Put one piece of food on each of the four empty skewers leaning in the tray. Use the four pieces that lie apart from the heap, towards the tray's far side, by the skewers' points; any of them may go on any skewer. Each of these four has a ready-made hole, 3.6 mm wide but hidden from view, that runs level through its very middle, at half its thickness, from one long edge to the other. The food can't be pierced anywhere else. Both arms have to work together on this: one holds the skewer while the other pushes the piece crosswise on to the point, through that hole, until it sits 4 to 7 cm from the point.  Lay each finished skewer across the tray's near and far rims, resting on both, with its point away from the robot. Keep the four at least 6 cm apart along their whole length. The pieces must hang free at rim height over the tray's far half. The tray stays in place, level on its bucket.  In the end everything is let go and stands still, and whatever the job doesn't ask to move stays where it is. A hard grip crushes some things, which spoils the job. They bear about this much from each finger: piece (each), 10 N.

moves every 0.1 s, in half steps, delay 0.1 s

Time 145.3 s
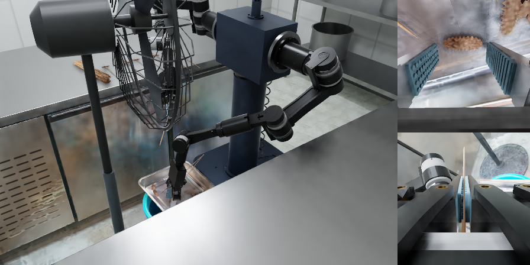C534 R470696568505561421434561543001 L468796540477597491534499406054

L500504500
L500504500
L500506500
L500506500
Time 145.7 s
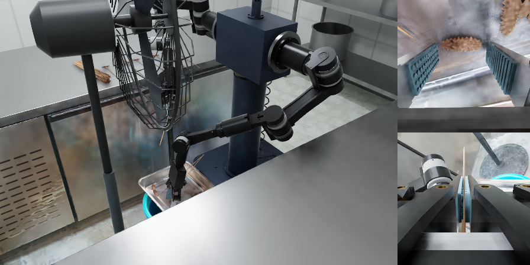C534 R470696568505561421434561543001 L468797539477597491533499406054

L500504500
L500504500
L500504500500502500500
L501504503
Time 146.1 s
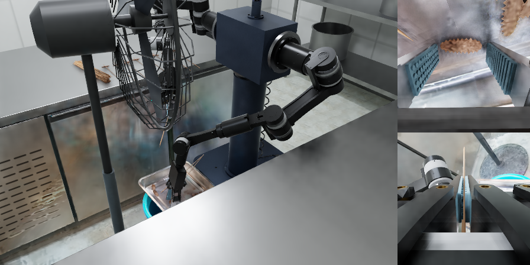C534 R470696568505561421434561543001 L468798539477597491533499406054

hold
hold
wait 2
L500500500500500500491
L500500500500500500491
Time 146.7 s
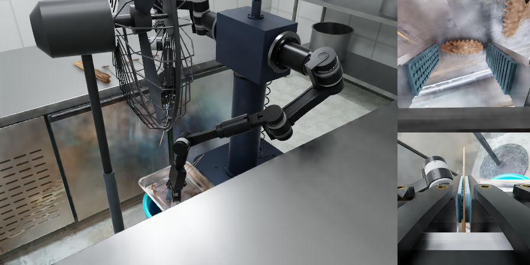C534 R470696568505561421434561543001 L468798540477597491533499405053

L500500500500500500494
hold
hold
hold
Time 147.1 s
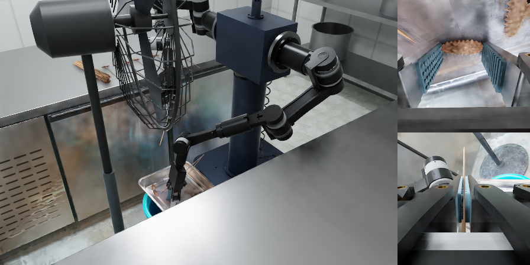C534 R470696568505561421434561543001 L468798540477597492532499405045

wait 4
L500488500
L500478500
L497476501
L499476497
L501476498
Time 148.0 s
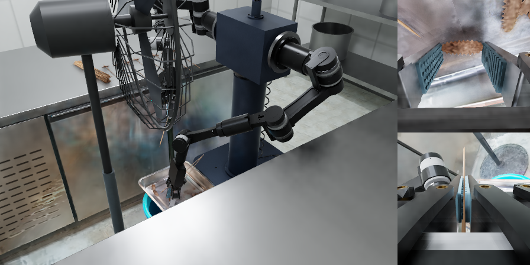C534 R470696568505561421434561543001 L468794540477597492532500405045

L499476497
L498476499
L500476500
L500486500
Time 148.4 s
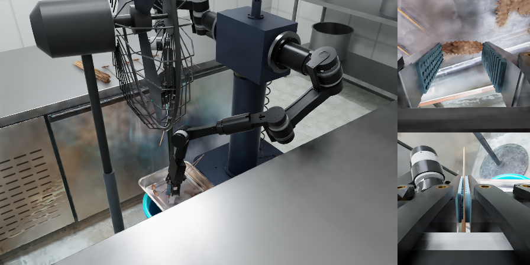C534 R470696568505561421434561543001 L467789540477597492532499405045

L498496499
hold
hold
L501490498503498499500
L502478494506496499500
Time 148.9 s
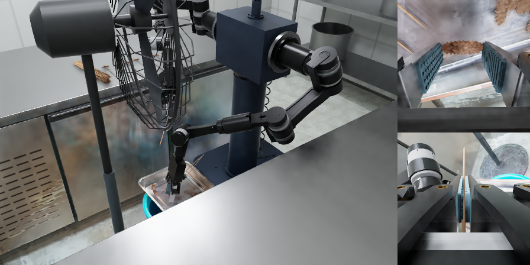C534 R470696568505561421434561543001 L467787540477597492532500405045

L502476487509494497500
L503478485513490495500
L503480485514488493500
L501480484514490493500
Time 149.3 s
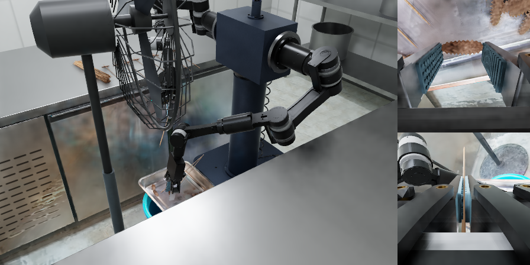C534 R470696568505561421434561543001 L468783538480598499538507408045

L501478484513490495500
L503478485513488495500
L504478483513488492500
L504478483513488492500
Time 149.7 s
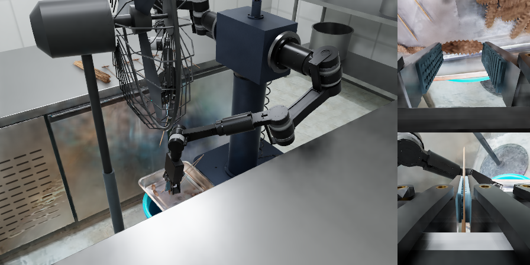C534 R470696568505561421434561543001 L469778535485599507546514412045

L501478484512488493500
L500478486509490494500
L502478487507490493500
L503478485508488491500
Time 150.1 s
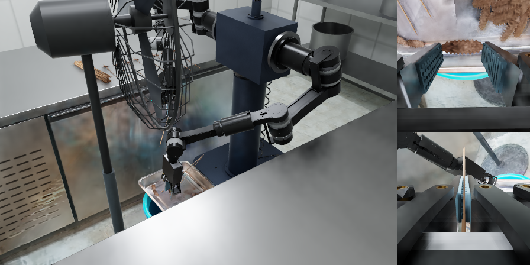C534 R470696568505561421434561543001 L470774531489598514553517417045

L502478487507488493500
L501476488506490494500
L502476487504490493500
L502476487504488493500
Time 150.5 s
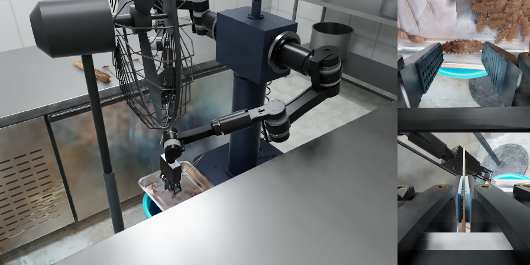C534 R470696568505561421434561543001 L470769528493598518562519423045

L501476491503490492500
L501476488503490492500
L501476491502488494500
L501476491499490494500
